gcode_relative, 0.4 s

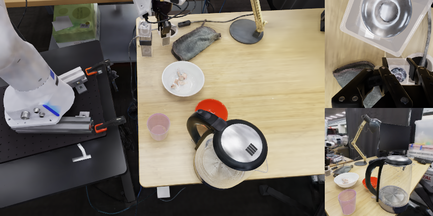R 445 193 72, -1 2 -100, -2 100 2, 38. Camera 260 -447 709, 13 43 -89, 96 -28 0

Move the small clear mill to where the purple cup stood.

G91 G1 X1.7 Y0.9 Z-1.2 A0.3 B0.0 C0.1 S70.0
